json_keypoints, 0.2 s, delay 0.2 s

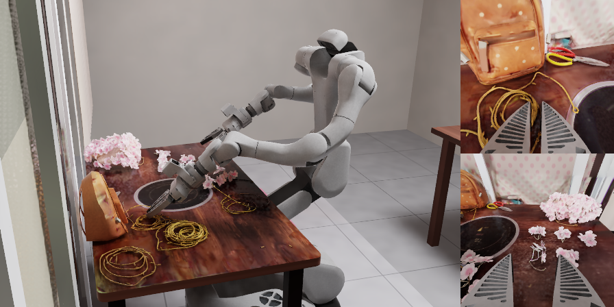R 400 -347 107, 83 -3 -56, -3 -100 0, 85. L 734 57 21, 71 -20 -67, -27 -96 0, 19. Camera 993 1630 821, -32 -88 -34, -94 34 0
{"right": {"points": [300.4, -343.9, 173.8, 401.9, -294.4, 107.3, 398.5, -399.6, 107.1]}, "left": {"points": [648.3, 80.5, 101.8, 728.8, 38.0, 21.4, 739.3, 75.1, 21.4]}}

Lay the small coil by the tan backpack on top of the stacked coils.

{"right": {"points": [300.5, -343.9, 174.0, 401.9, -294.0, 107.3, 398.5, -400.1, 107.1]}, "left": {"points": [645.5, 67.2, 109.3, 728.5, 33.5, 28.9, 733.9, 52.7, 28.9]}}
